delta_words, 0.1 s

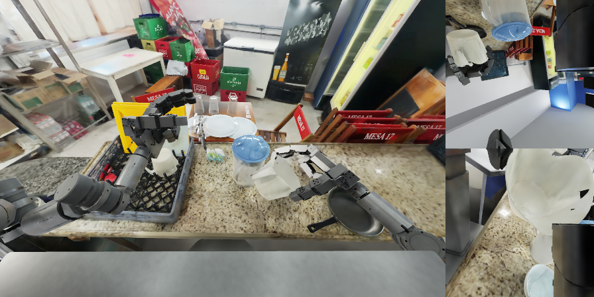R 230 446 262, -71 67 -23, -13 -44 -89, 107, tips -102 -13 161, -179 -143 139, -149 -159 147, -51 -80 42, -35 -101 42. L -114 286 395, 99 -10 -8, 12 49 86, 141, tips -105 17 159, -185 169 131, -162 192 133, -47 84 40, -28 103 41. Base. Camera 744, 0 73 68, 100 -1 0

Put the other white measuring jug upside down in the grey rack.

R left 32 up 24 away 20 tipnear 1 cw 1 tipleft 8 close 10t500500500m500500500r500500500l500500500 L right 0 tipaway 0 close 1t500501500i500500500m500500500r500500500l500500499 B500500500
